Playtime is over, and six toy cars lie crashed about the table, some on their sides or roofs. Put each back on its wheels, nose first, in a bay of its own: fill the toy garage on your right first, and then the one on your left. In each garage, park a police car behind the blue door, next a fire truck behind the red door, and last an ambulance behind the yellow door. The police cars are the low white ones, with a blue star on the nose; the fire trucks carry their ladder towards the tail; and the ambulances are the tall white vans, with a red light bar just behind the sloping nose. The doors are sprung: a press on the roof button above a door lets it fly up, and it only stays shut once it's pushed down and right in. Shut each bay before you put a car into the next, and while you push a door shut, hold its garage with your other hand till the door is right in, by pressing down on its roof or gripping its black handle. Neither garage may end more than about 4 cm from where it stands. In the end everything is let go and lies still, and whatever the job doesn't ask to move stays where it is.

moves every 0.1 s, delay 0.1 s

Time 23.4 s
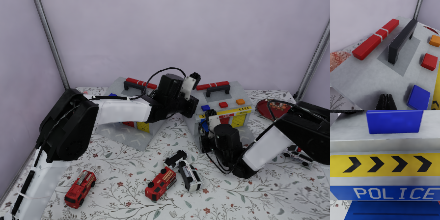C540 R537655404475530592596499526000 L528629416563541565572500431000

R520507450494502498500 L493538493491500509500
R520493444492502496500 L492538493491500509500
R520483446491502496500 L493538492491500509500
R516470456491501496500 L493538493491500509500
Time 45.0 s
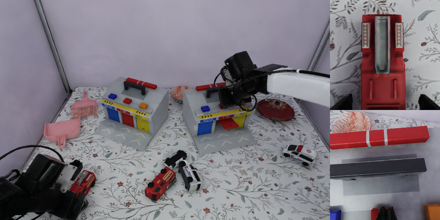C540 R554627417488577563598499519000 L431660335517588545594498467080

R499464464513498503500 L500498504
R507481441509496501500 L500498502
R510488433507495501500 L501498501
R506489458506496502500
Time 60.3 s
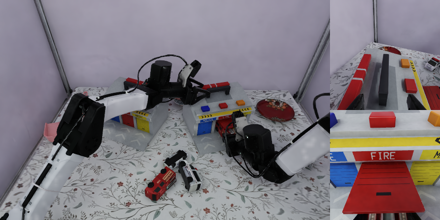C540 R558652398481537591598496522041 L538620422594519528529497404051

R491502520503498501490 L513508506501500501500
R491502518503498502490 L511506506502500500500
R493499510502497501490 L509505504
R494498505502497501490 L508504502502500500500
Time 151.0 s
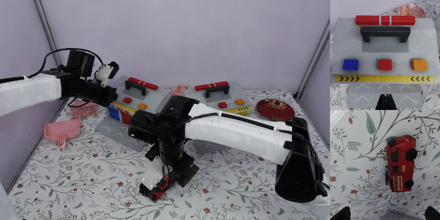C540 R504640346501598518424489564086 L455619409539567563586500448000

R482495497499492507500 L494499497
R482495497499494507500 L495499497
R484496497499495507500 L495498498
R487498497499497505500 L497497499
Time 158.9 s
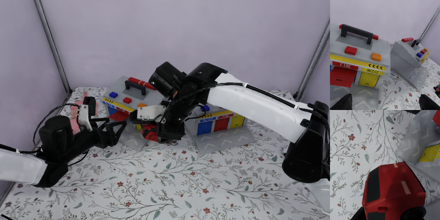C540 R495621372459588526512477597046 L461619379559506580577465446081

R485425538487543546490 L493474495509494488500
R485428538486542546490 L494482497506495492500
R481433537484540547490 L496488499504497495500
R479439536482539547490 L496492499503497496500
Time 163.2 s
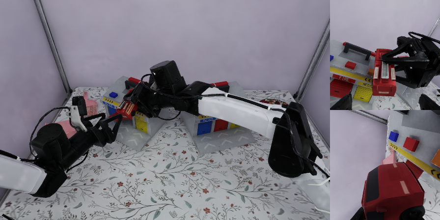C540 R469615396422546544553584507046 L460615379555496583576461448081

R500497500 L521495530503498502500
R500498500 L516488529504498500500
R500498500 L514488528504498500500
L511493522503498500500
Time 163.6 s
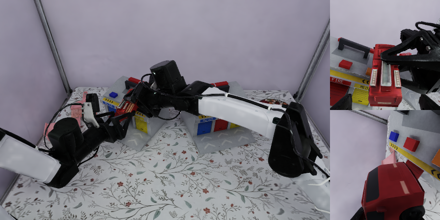C540 R469615396422546544553584507046 L466616386555498583577462448081

L508497517
L505498511
L503493508503498500500
L502488507504499499500
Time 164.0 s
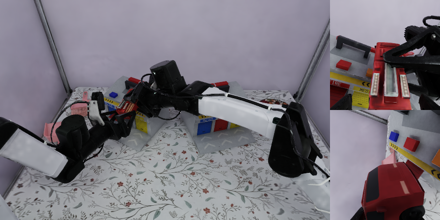C540 R469615396422546544553584507046 L467619388555500584578462449081

L502486507505499499500
L502486507505499499500
L502486507505499499500
L502488506504499499500
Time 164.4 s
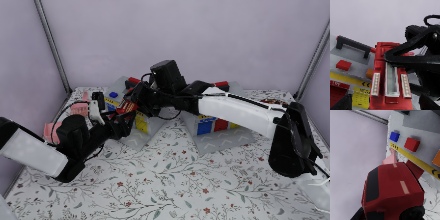C540 R469615396422545544553584507046 L467617389555498584577463449081

L501493504
L500498502
hold
L500502501
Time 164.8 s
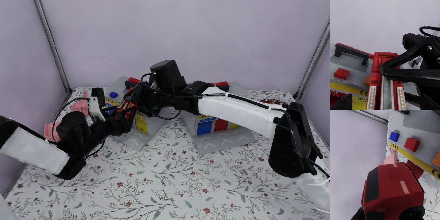C540 R469615396422545544553584507046 L468615390554496584578464449081

hold
hold
hold
hold
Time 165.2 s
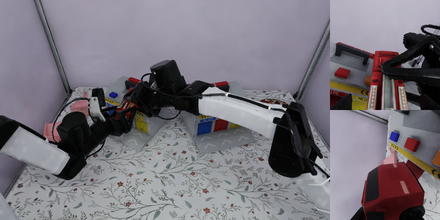C540 R469615396422545544553584507046 L468616390554496584578464449081

hold
L500500500500500500460
L500500500500500500460
L500500500500500500460
L500500499500500500460
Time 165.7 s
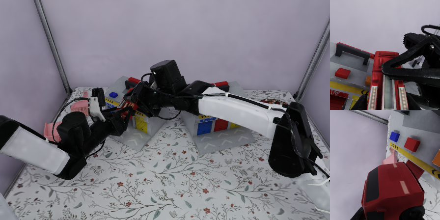C540 R469615396422545544553584507046 L468616390554496584578464449042

L501500499500500500460
L501500499500500500460
L500500499500500500460
R500500500500500500534
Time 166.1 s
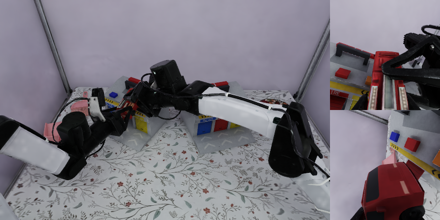C540 R469615396422545544553584507046 L468616390553496584578464449041

R500500501500500500534
R500500501500500500533
hold
R501505500
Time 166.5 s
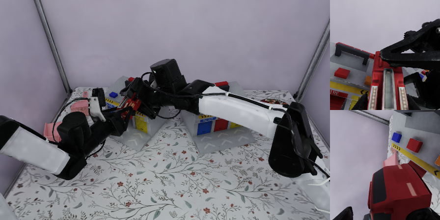C540 R469613397422544544552585508080 L468616390554496584578464449041

R501506500
R501506500
R514494497501500500500
R526482494503500501500
R537474490508499500500
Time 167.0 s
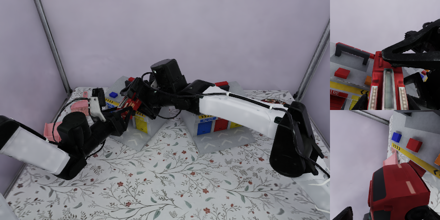C540 R472614394423547543554584507080 L468616390554496584578464449041

R539463488513497501500
R532464504520496500470 L485513503496501519490
R522474518525496498470 L469526505492502539490
R510485533529496496481 L448521499490502546490
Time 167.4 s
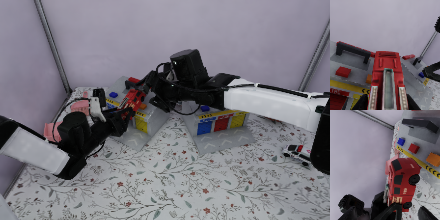C540 R483597393421537549552583522051 L465618391553505585582472450041

R505498540531496493500 L434512491488503546490
R504505541532496490500 L438518474483506537490
R502510541532496489500 L446532461477508530490
R499520540532496487500 L462550457474509521490
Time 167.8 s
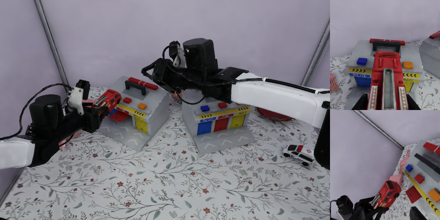C540 R487590403421524557555569547051 L443615388542528586590502456041

R498527538531496486500 L473558458474508513490
R497532535531496485500 L492554474482508506490
R498533534531496484500 L505549487490508502490
R498535532531496484500 L513548501494505499490
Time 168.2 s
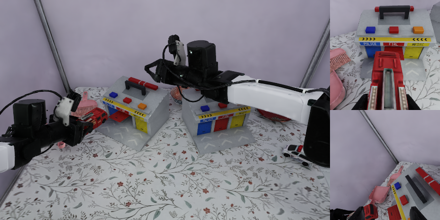C540 R488592412422516561560545566051 L436628381541547578588504452041

R497537530531496483500 L516545513498502496490
R495546526528495483500 L519531522503501495490
R492554522526495482500 L519517528508500493490
R491559516519495484500 L518502533512500492490
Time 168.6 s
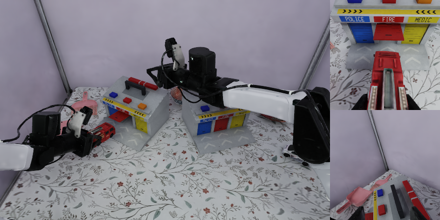C540 R488598419422510562563516576051 L440644385543552574586500450041

R491562513512496487500 L518494535514500492490
R493552509506497491500 L518495533513500492490
R495544507502497494500 L519495533512500492490
R497538505499498496500 L516498527509500494490
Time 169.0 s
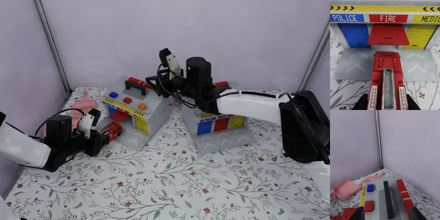C540 R487605421421509561561501579051 L445649392545545577586500449041

R498535505498498497500 L513502521506500495490
R498537506497499496500 L508498515505500496490
R498538506496499496500 L505494511505500497490
R499537505495499496500 L504490508504500497490
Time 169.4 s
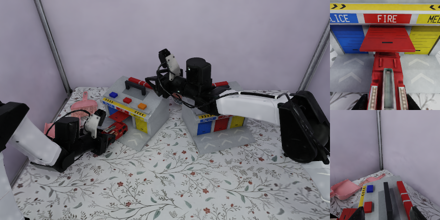C540 R486606421421508560561500580051 L447652396546543578586500449041

R500530504496499497500 L503490507504500497490
R500515501 L503492506503500497490
R501503499 L503492506502500497490
R500496499 L503494505501500497490
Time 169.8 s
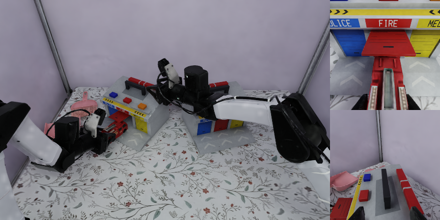C540 R486614422421513560560501580051 L447650397546540579586501449041

R499496498 L503497503
R499496499 L502500500
R500496499 L502502499
R500496499 L501502498
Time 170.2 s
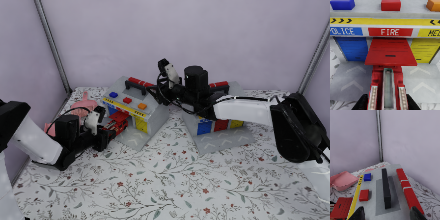C540 R486614422421513559560501580051 L447649398546539580587500450041

R500496500 L501502498
R500497499 L501501499
R501497500 L501501499
R500497500 L501501499
R501497500 L501502499
R500496500
R500497500
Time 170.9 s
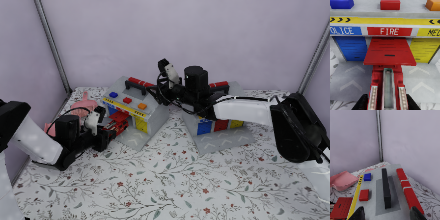C540 R486615422421513559560501580051 L448649398547539579586499450041

R500497500
R500497500
R501497500
R501497500
R501497500
R500497500
R500497500
R496502502499499499500 L504498506501500498490
R493507504497497497500 L509497512503501494490
R488511508497495497500 L513500517502501493490
R484517511496494497500 L515502519502501491490
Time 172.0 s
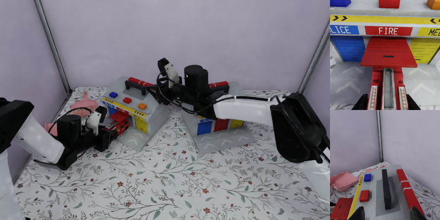C540 R485611422420512559559501581051 L450651400548538579586497449041

R482531513495494496500 L514502521503499492490
R483544514493495493500 L512501523504498493490
R484545514493496493500 L512500525504498495490
R486539513494497494500 L511499526504498496490
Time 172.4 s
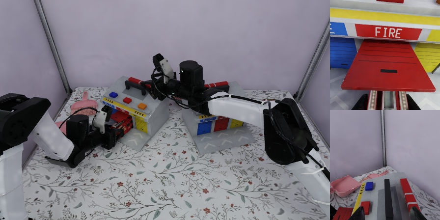C540 R480613426417511555555501583051 L454654407551534579585492448041

R487533508496497495500 L510501523503498497490
R487531505496497496500 L508502519503497498490
R490530504497498497500 L503501512502497499490
R491529505498498497500 L499500507501497499490
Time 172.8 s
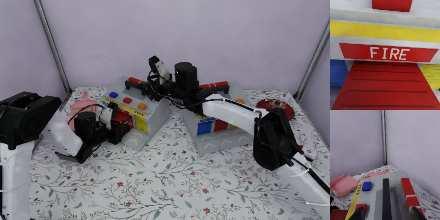C540 R477616429416511554554501584051 L459655413553531579584492447041

R495528504498499497500 L496500503500497500515
R497525502497499497500 L496500502500497500515
R498525500496499496500 L496500502500497500515
R498524500496499496500 L496500502500497500500
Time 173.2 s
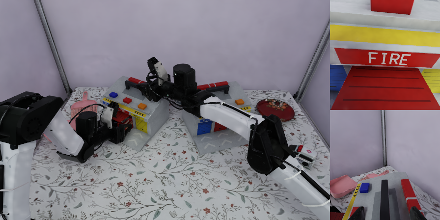C540 R476617430416510554554501584051 L459655413553531579584492447055

R498523499497499496500 L496500502
R498522499497499496500 L497500502
R499521500497499497500 L498500501
R499520500497499497500 L488503491502499504500
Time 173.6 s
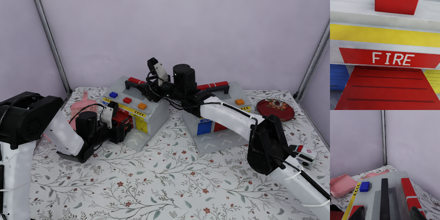C540 R476618430416511554554501584051 L458655413551531580585492448055

R499518500498499497500 L479506480504499509500
R499512500 L476512472502499510500
R500503500 L476514468500500510500
L482501481502500507460
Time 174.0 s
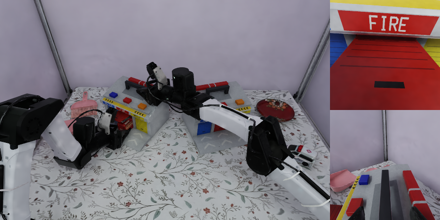C540 R475622430416514553553500585051 L454660406549535579586496449055

L488492490503500504460
L492490496504500503460
L494491497503500502483
L494493496502500502492
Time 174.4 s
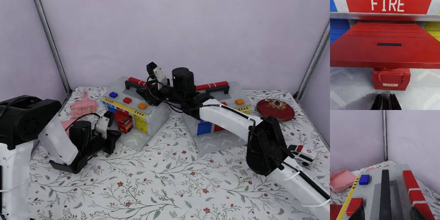C540 R475622430416514553553500585051 L453660405549535580586498449004

L494494496
L494495496
L496497498
L506504506498501500500
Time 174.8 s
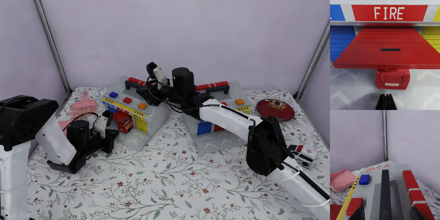C540 R475622430416514553553500585051 L451658404548534581586501449000

L516509513496501499500
L522509522497501498500
L524511528497500498500
L525516527496501498500
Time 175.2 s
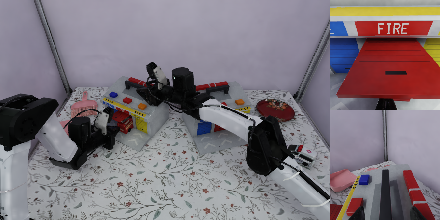C540 R475622430416514552553500585051 L454656410548531582586502449000

L523518525495500498500
L521516523496500498500
L519514520497500498500
L515514512496501499500
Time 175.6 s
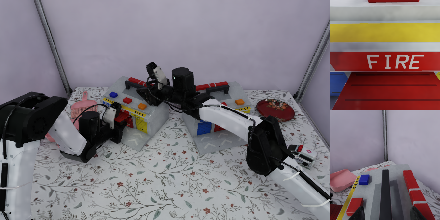C540 R475622430416514552553500585051 L459656417549530582586502448000

L511514506495501499500
R500500500499501500460 L503508494497502498500
R500500500499501500460 L496502485499503498500
R500500500499501500464 L486504467496503500500
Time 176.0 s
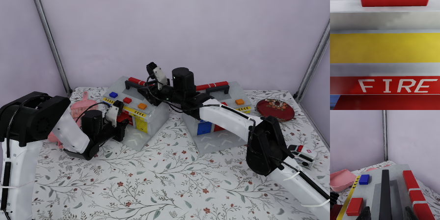C540 R475623430416514552552500585014 L460657418549530582586502448000

R501500501499501500487 L479504451493503501500
R501500501499501500487 L474495445490503502500
R501500501499501500487 L475491444487503503500
L480477454488502502500
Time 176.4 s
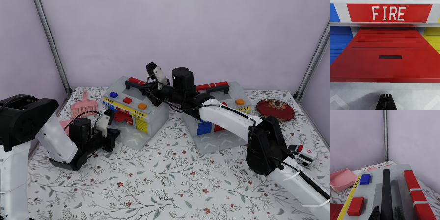C540 R475623430416514552552500585014 L450656402547538579586500449000

L484467463489501501500
L501450493497501500500
L516440517503501499500
L525470530500502499500
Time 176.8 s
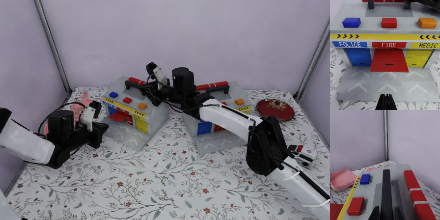C540 R475623430416514552552500585014 L447636397547534582586502450000

L528497534495502500500
L520518521492502500500
L512528510489501501500
L507518503492500500500
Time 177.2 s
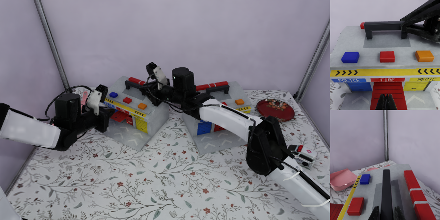C540 R475623430416514552552500585014 L452633405548534580585502448000

L507508503495500499500
L507505504497500499500
L508504504497500499500
L507504504497500499500
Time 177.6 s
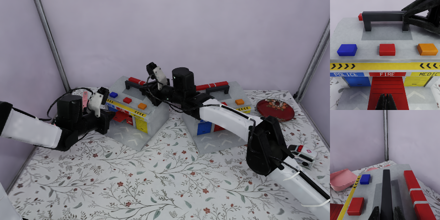C540 R475623430416514552552500585014 L452634405548536580585501448000

L505505502
L501505501
L500503500
hold
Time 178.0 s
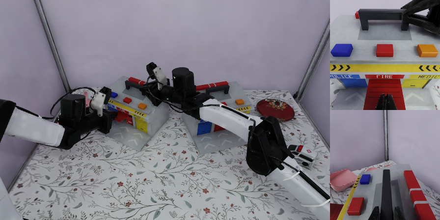C540 R475623430416514552552500585014 L454635406548538579585499448000

hold
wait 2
R499537494491499493490 L501503502504500498500
R498574487483498486490 L501508505507499496500
R498599479477497481490 L502520505507498496500
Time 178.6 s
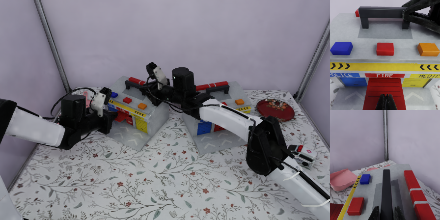C540 R475623430416514552553500585014 L454636407548536580586499448000

R498623472472495477490 L501529502506498497500
R498638465468494474490 L503527505507499497500
R498654459465492472490 L505521511509499496500
R494651453465489472490 L507527513508500496500
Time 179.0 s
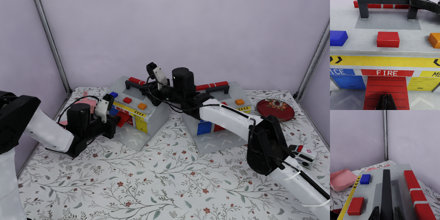C540 R475623430416514552553500585014 L455646410548531582586499449000

R489649446465486473490 L509532515507499496500
R486648443465485473490 L511529517505500497500
R484647439465484473490 L513523518504500498500
R484647440465484473490 L512507518505501498500
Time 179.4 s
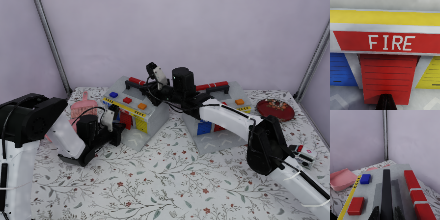C540 R475623430416514552553500585014 L458659414549529582586498449000

R484648440465484473490 L511500517505501498500
R484647440465484473490 L507502511503501499500
R484648440465484474490 L503503503
R484647439465483474490 L503503502
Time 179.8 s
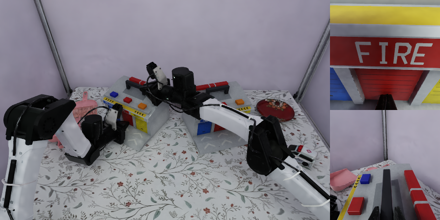C540 R476623430416515553553501585014 L460658418550525583586500449000

R484647439465483474490 L503503502
R483647439465483474490 L503503502
R484647439465483474490 L503503502
R483647439465483474490 L503503502
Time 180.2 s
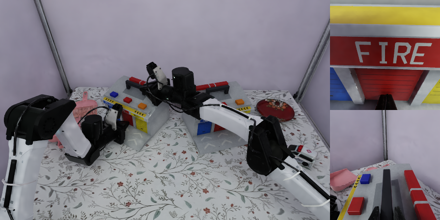C540 R476623430416515553553501585014 L460658418550525583586500449000

R483647439465483474490 L503503502
R486619456473488480490 L490511483495500502500
R489590472481493486490 L476519464489499504500
R493555483489496492490 L472525442475498511500
R496516495496499498490 L472531424462496518500
R500500501499501500537 L490494437461497520500
R503480506503502504537 L506459452465498521500
